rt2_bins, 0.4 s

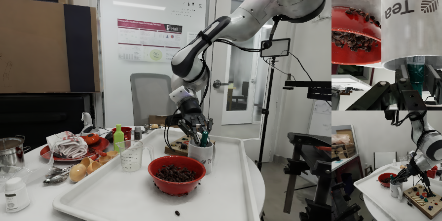R 467 -60 112, -49 63 -60, -79 -61 0, 22. Camera 357 495 315, 39 -90 -18, -91 -40 2

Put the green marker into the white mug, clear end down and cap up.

0 131 123 134 128 128 128 139
